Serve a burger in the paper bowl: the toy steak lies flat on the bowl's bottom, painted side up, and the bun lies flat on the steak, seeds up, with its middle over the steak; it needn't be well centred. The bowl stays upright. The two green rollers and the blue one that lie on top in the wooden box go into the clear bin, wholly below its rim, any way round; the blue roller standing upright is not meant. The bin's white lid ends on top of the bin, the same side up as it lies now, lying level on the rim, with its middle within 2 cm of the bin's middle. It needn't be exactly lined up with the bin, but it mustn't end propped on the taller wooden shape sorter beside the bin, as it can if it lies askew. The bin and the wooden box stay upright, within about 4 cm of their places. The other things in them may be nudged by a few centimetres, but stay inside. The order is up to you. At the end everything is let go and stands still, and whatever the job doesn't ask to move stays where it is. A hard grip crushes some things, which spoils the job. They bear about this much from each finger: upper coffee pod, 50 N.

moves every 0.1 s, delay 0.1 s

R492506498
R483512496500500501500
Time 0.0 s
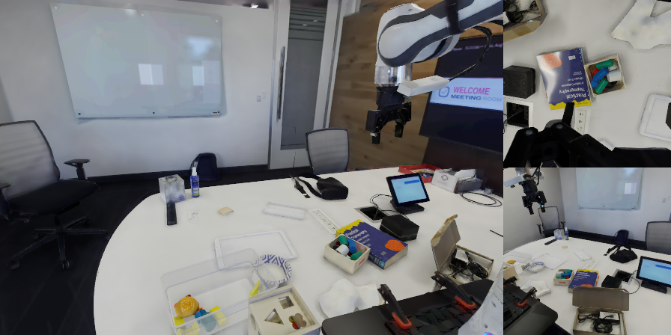C521 R607548429518598503409517463088e636467315

R463526491499500503500
R446539486499500504500
R433550483498500505500
R426555481498500506500
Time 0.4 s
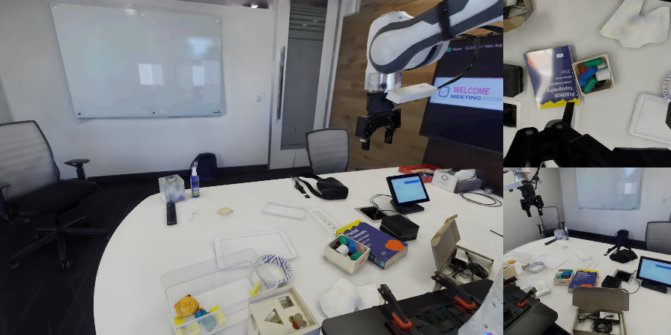C521 R597555427515599502409515461088e635467317

R424557480498501506500
R425557481498501506500
R425557481498501506500
R425557482498501506500
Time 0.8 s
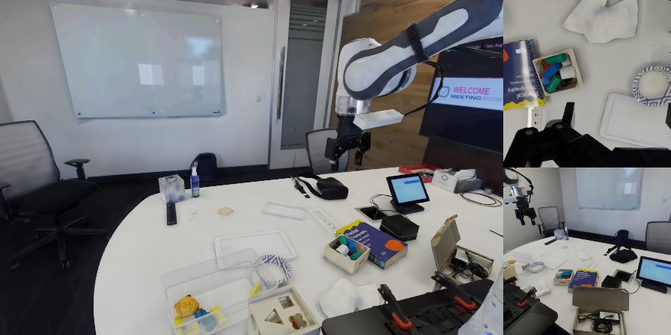C521 R574571421509600501409509459088e630466325

R425557482497501506500
R424557482497501506500
R423556483497501507500
R420555484497501507500
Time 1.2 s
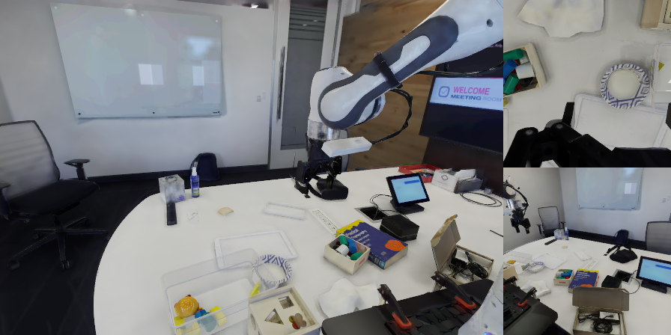C521 R552588415504600500409503458088e622467337

R418555485496501507500
R418555485496501506500
R418556487496501506500
R418557488497501505500
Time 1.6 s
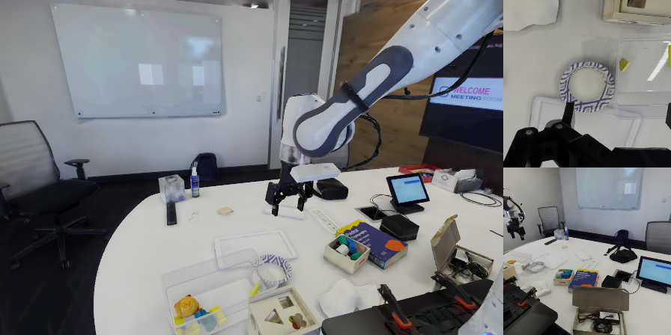C521 R529604409496600497410495457088e611472352

R417558488497501505500
R416558488497501505500
R416558488498501506500
R417559490498500506500
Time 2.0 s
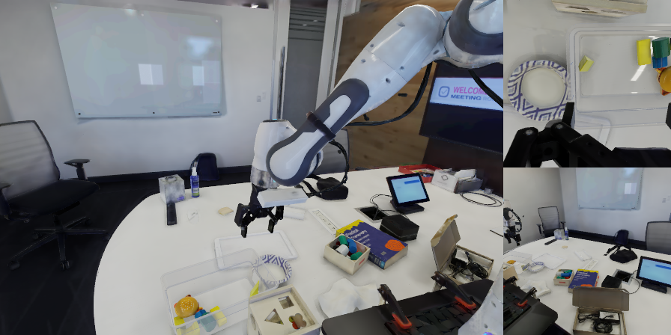C521 R507619403490599494410489457088e596483365

R418560491498500505500
R418561491499500505500
R418561492500501503500
R419561492
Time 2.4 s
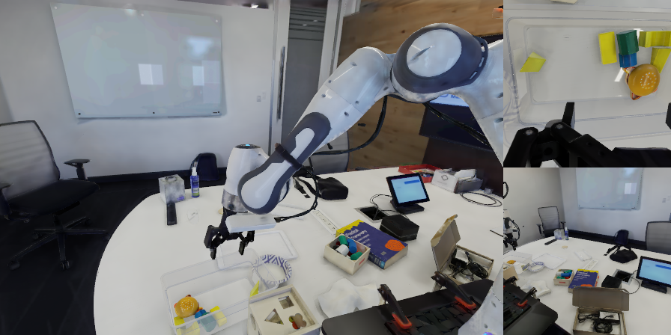C521 R484636397485598491412483456088e581500371

R427555494
R437549497
R458533502
R476519507
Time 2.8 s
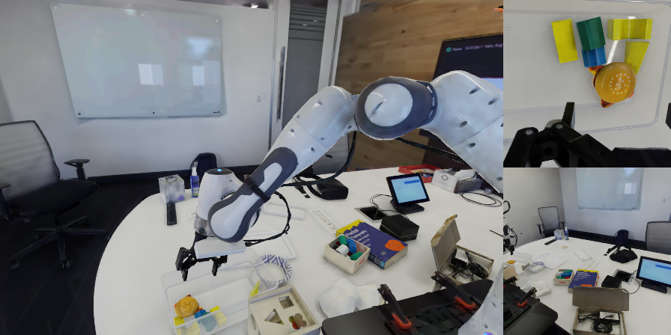C521 R465651392483598491412480456088e568518371

R489508510
R497501510
R500499508
R501499505
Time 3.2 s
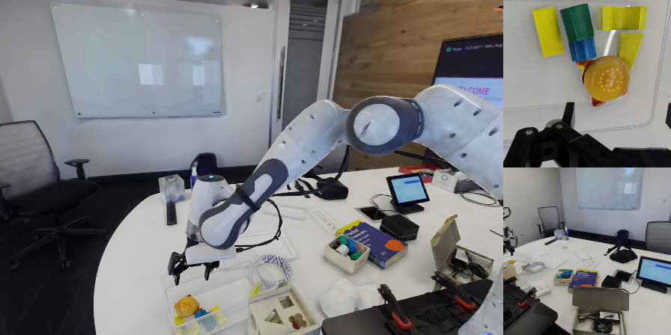C521 R460654394482598491412480457088e565525371

R501500503
R501502502
R501502500
R501502500
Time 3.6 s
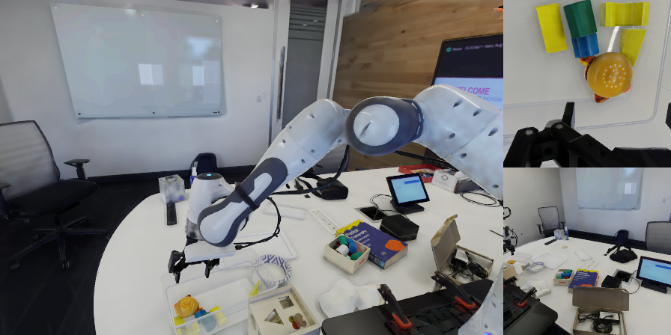C521 R460654395484598492411482457088e565525371

hold
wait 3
R499510499
R499521499
R497539498
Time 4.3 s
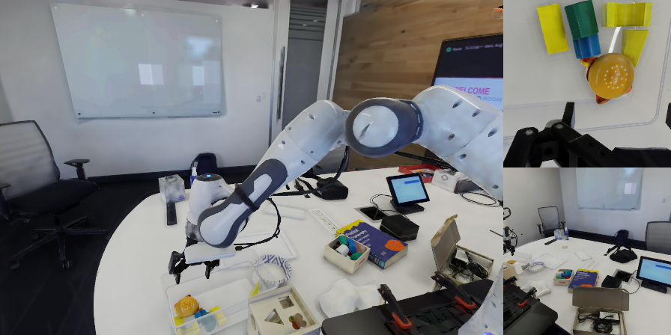C521 R460655395484598492411483457088e565527370

R495553497
R492556498
R490553499
R490544501500500503500
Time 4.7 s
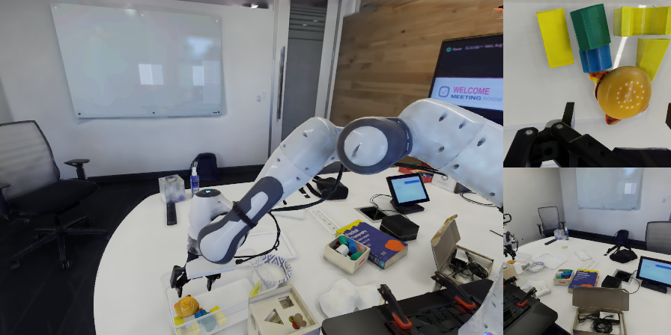C521 R461668393487599492411484457088e562535370

R490535503500500503500
R491521505501499503500
R491511505501499503500
R492504504501499503500
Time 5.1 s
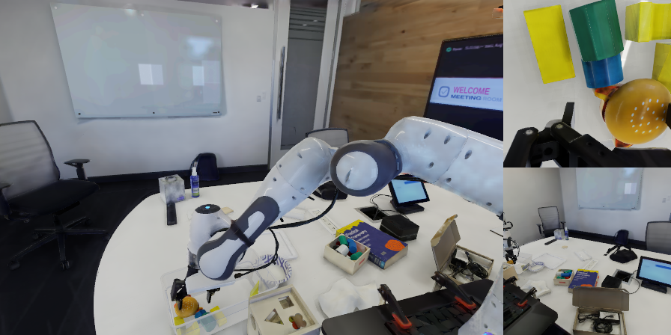C521 R460678393486599492411484458088e561545369

R495501503
R497502502
R498501502
R498501501
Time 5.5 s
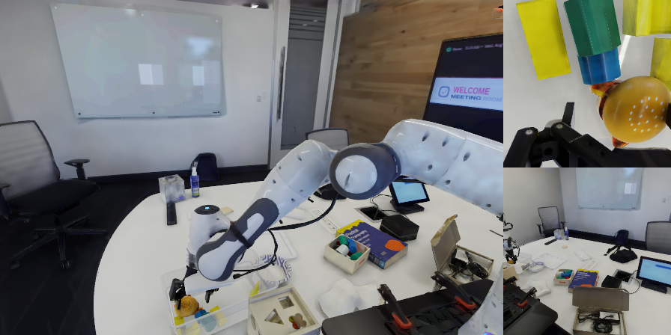C521 R459679393485599492411483458088e561547369

hold
hold
hold
hold
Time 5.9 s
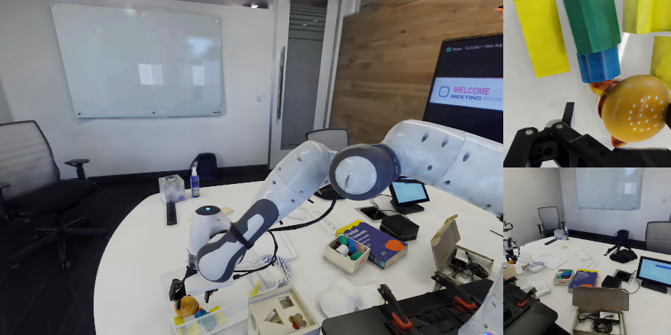C521 R459679394484598493411482457088e561547369

hold
R509499507500500498500
R518498514501500496500
R529496518504500490500
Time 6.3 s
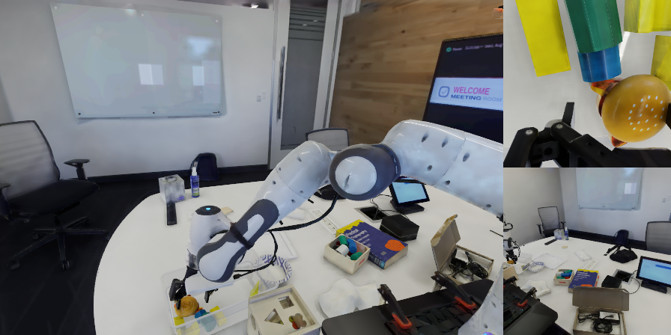C521 R459679394484598493412482457088e561547369

R540494521506500485500
R545493517506500484500
R547494513506501485500
R544499509504502489500
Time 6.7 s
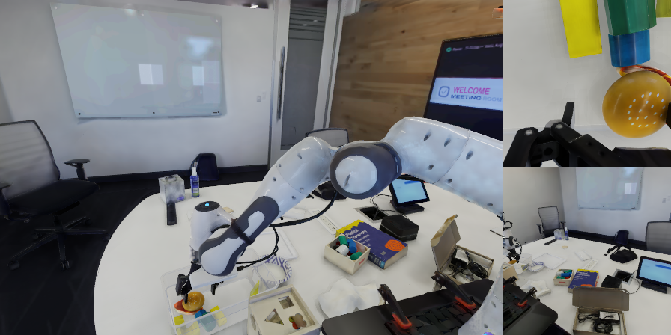C521 R465678400492600497411491455088e561545369

R542503506502503491500
R541508504501503493500
R540513503500503494500
R543513504500503495500
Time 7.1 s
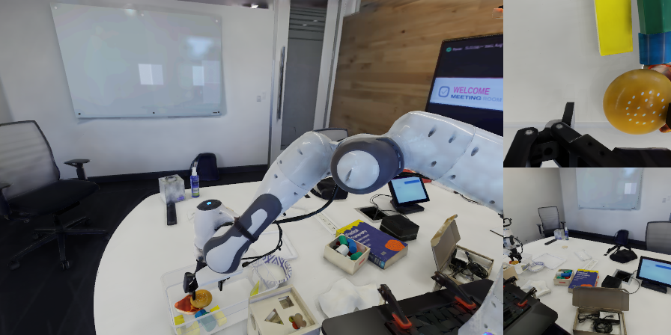C521 R470678403496600500411496454088e561541369

R546512506500502495500
R550512507500502495500
R551511506499501495500
R544510502499501495500
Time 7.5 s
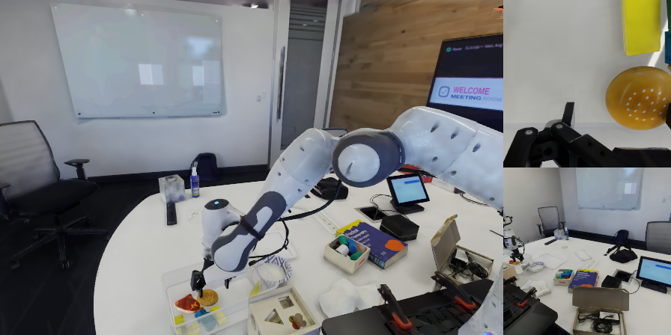C521 R477679407497600501410497456088e562539371

R530504499499501497500
R526503496499500496500
R522503495499500496500
R519492494499500496500
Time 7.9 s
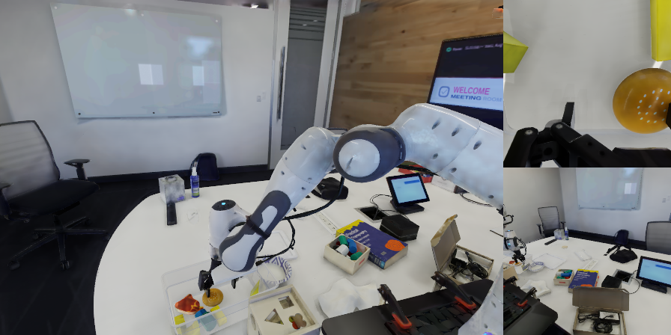C521 R481680408497600501410498456088e563537373

R516481493499500497500
R503467488500491498476
R488454483502482500476
R471446476502471502479
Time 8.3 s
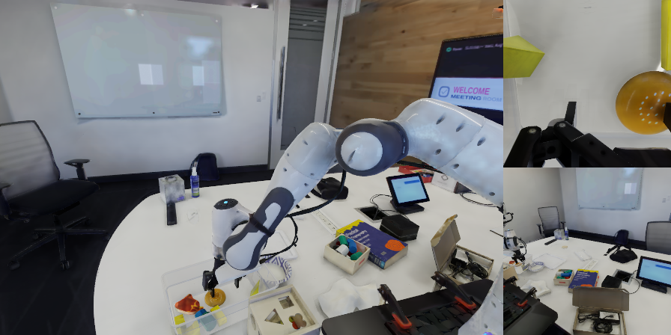C521 R484677407499600501412499452080e564533373

R461444470503465503489
R454450468503462503500
R451458468503460503500
R453470473503464502500
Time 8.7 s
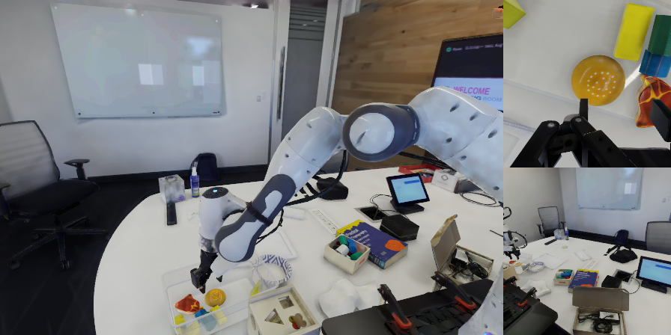C521 R472664400494600504434498425064e564527370

R454479480503469502500
R466487490502480501500
R476494496501489501500
R485499500500495500500
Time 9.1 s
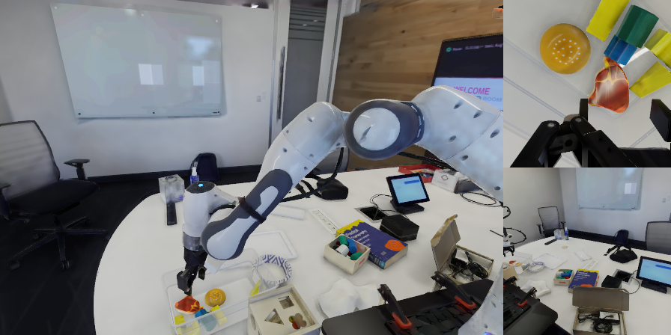C521 R462657393491600504458500409064e563526368

R489501502
R490500501
R489499501
R490498500
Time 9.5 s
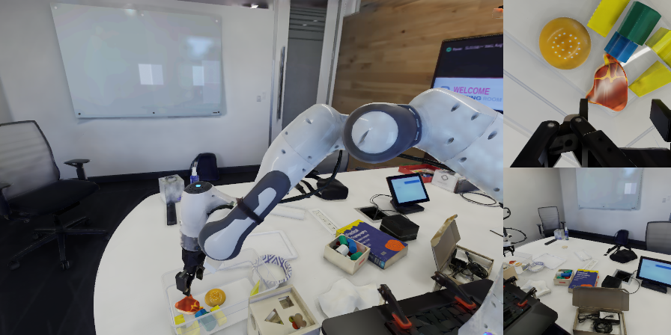C521 R461658394491600504461501408064e563528368

R493498500
R496499500
hold
hold
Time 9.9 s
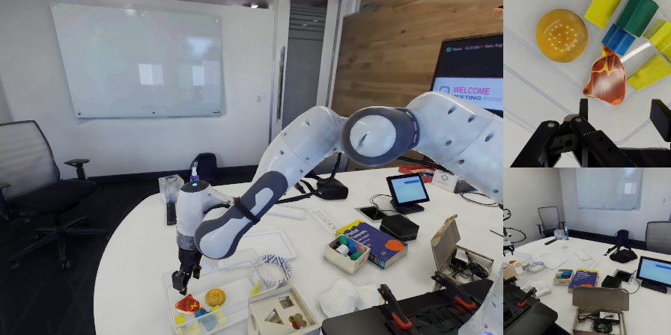C521 R459657394491600504461500408064e562529368

hold
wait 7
R502515499499501498500
R503531499498502496500
R501550500498502495500
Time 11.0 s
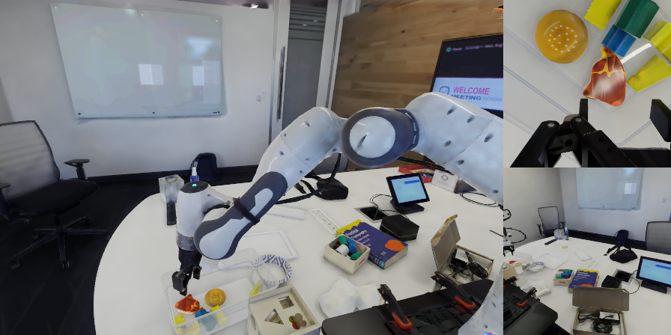C521 R459658394492600504461500408064e562531368

R496565500498502496500
R492563500499502498500
R489557501
R488537502
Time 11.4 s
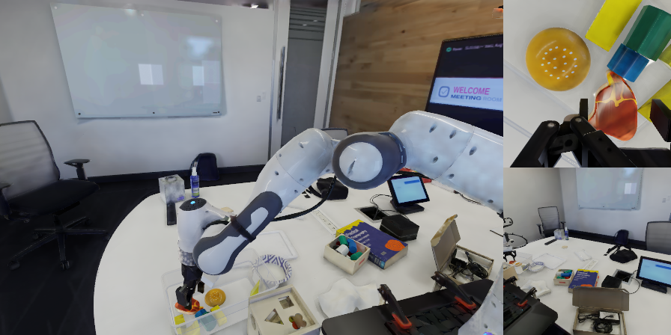C521 R462674393497600501459500409064e560543368

R489519503
R490506503
R492500503
R493499502
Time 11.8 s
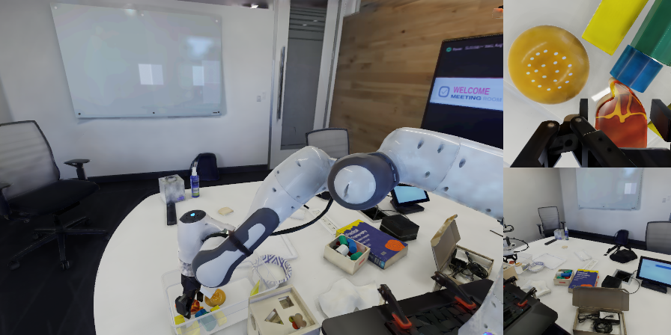C521 R460681393497600501459499409064e560552367

R495500501
R497502500
R498503499
R500503499
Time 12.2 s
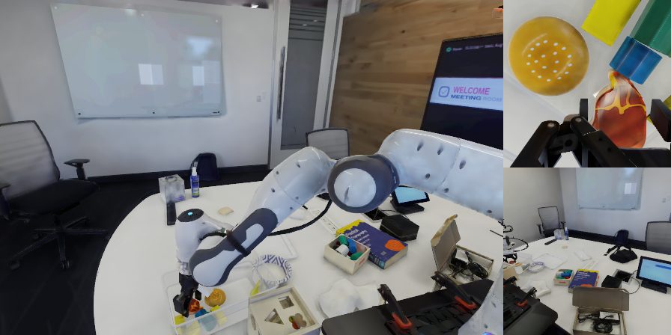C521 R459680394497600502459500409064e559552366

R500502500
R501502499
R501502499
R501502499
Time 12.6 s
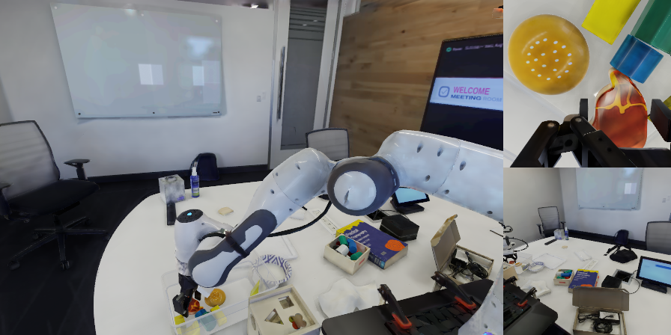C521 R459680394497600502459501409064e559553366

R501501499
R501501499
R501501499
R501501499
R501501499
R501501499499500500460
R501501499499500500460
R501501499499500500460
R501500499500500500460
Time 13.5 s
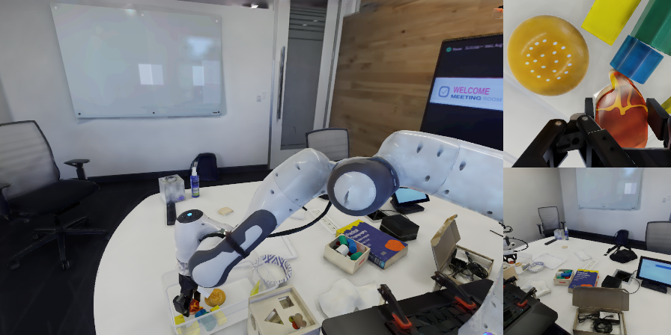C521 R459681394497600502459500409055e559553366

R501500499500500500460
R501500499500500500460
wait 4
R501493499
R502486498
R503478497
R504470497
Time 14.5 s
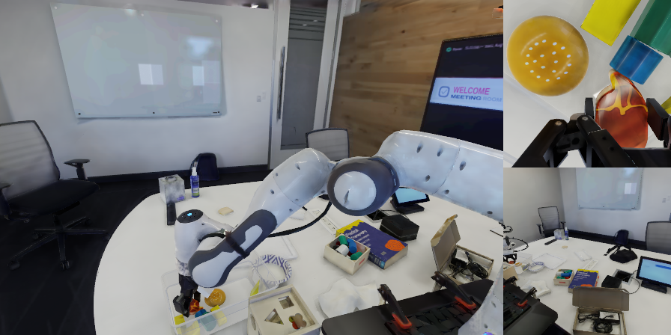C521 R459681393497600502459500409054e559552366

R510453500500499500490
R517438503500498500490
R535425515500496500490
R553417525500494500490
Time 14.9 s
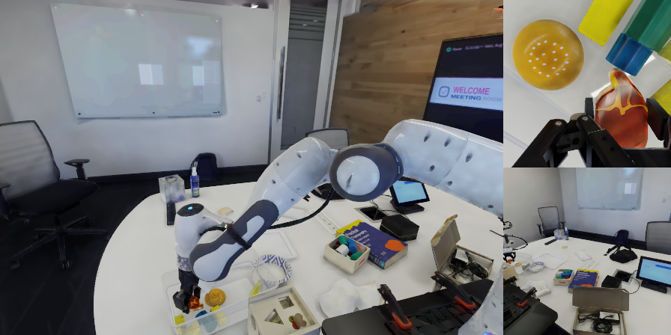C521 R460673393496600501460499408054e560544367

R572422536501492499490
R585429543501491499490
R593442545501491499490
R595453545501491500490
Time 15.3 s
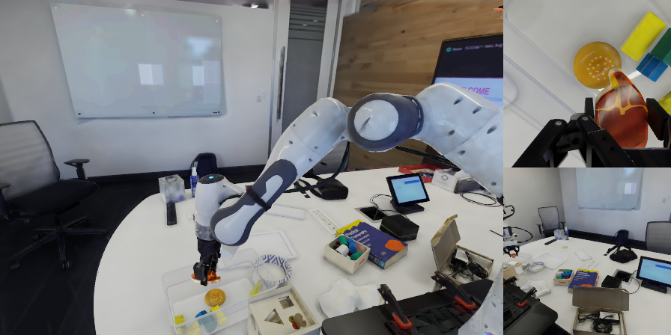C521 R475655404496600500466499406054e570522375

R595465546502491500490
R593474546502491500490
R590479546502491500490
R587482547502491501490
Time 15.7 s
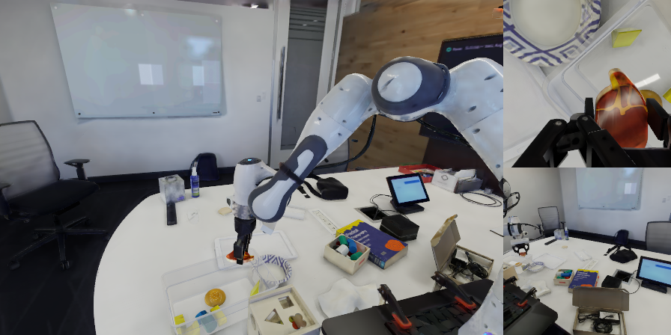C521 R502649419497600499473498404054e585508383

R577482544502492501490
R569483541503492502490
R550490531503493501490
R534499522503494501490
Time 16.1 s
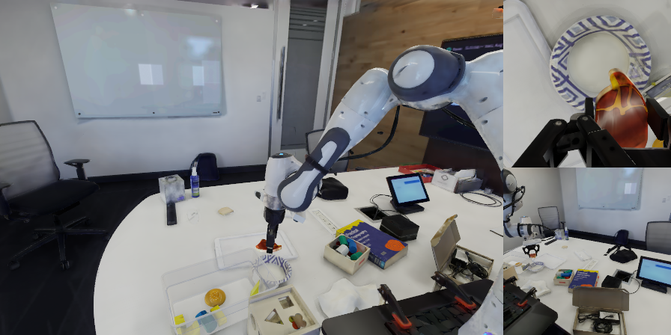C521 R526649432497600498480498402054e597503388

R513521509503495501490
R498541502503496501490
R488552499503497501490
R484557500503498501490
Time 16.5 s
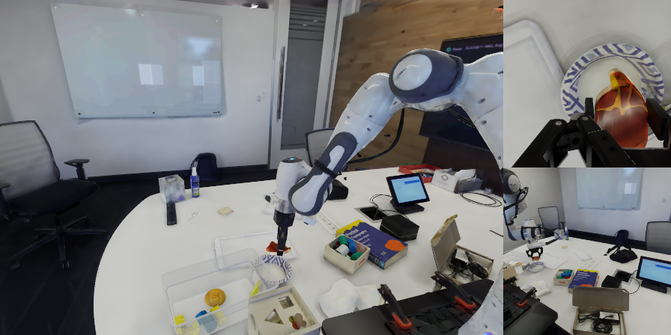C521 R533656432497600498484497401054e599505391

R483539507503500501490
R485520514504501501490
R488504519504502501490
R492494521505502501490
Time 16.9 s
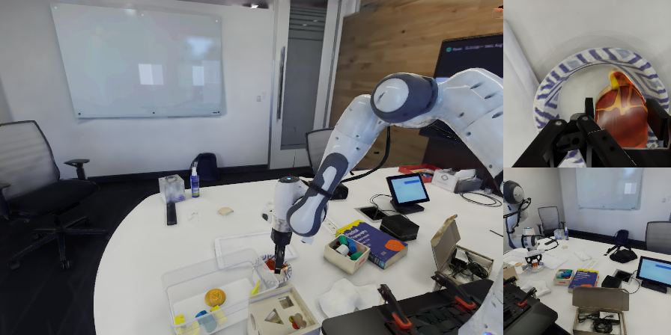C521 R531670428497600496487496401054e594515394

R493492519505502500490
R495492517504502500490
R496494513503501500490
R498495508
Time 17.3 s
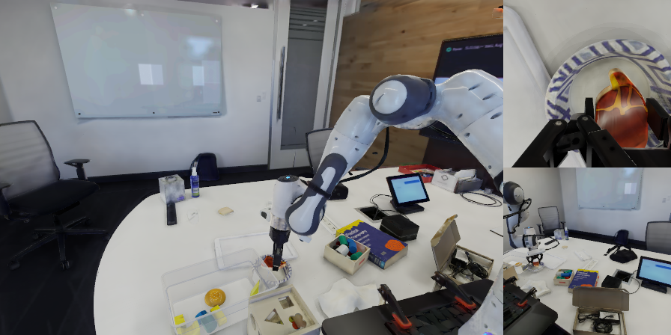C521 R529669432496600499486498401054e594515394

R500497503
hold
R501499498
R501499498
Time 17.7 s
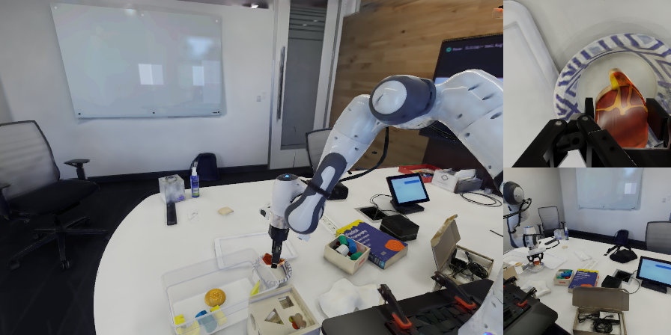C521 R529668434496600500485500401054e594515394

R502499499
R502499499
R502499499
R502499499
R502499499
R501499499
hold
R500508498
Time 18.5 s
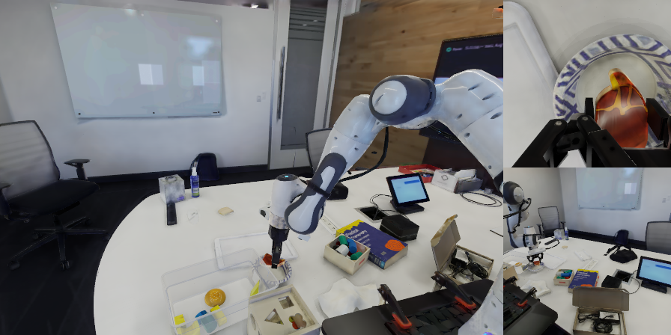C521 R529668434496600500485500401054e593516394

R498517498
R498525497
R496532497
R494535499
R492536502
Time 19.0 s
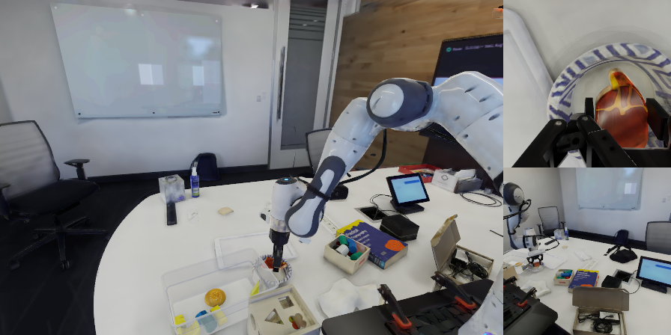C521 R530672432498600499486499401054e592517394

R491529504
R491521505501501503490
R491514506502501503490
R491510505502501503490
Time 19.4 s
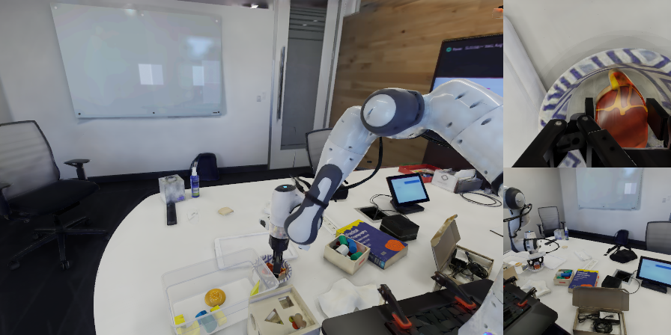C521 R530678431498600499486499401054e590522395

R492509504
R492509503
R494509502
R496507502
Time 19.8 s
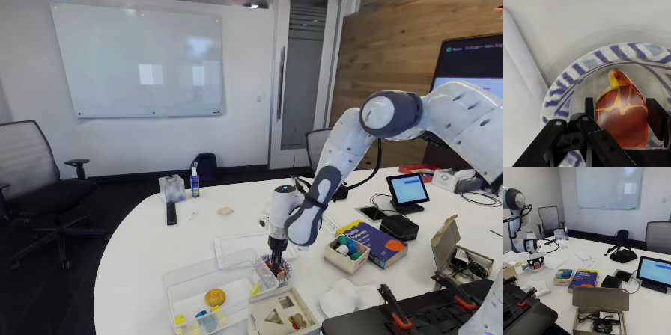C521 R529679432497600500485500401054e590523395

R498505502
R499501501
hold
R500498500
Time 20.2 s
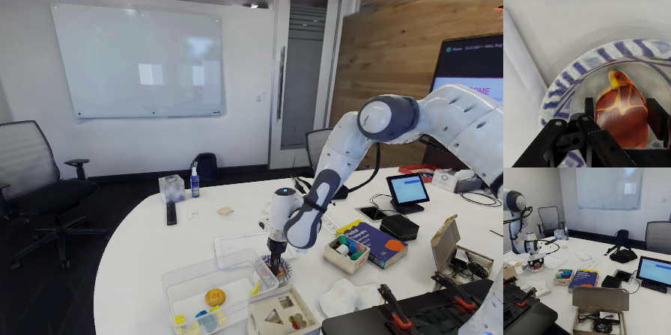C521 R528681433496600501485500401054e589525396

R501498499
R501498499
R501498499
R501498499
R501498499
R501498499
R501498499
R501498499499500499514
R501498499499500499513
